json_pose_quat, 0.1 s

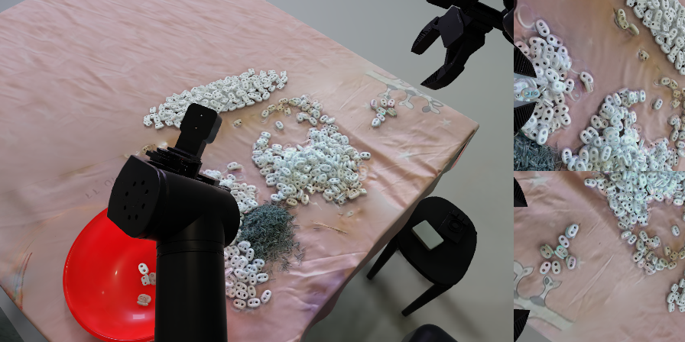R 449 -394 116, 31 27 -91, 67 -74 1, 94. L 581 70 65, 14 -48 -87, -95 -30 1, 24. Camera 265 279 722, 37 -38 -85, -73 -69 -1
{"right": {"position": [0.449, -0.394, 0.116], "rotation": [0.072, -0.913, -0.352, -0.195], "gripper": 0.094}, "left": {"position": [0.581, 0.070, 0.065], "rotation": [0.156, 0.779, -0.571, 0.207], "gripper": 0.024}}

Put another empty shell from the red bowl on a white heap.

{"left": {"position": [0.580, 0.082, 0.100], "rotation": [0.158, 0.774, -0.578, 0.206], "gripper": 0.028}}
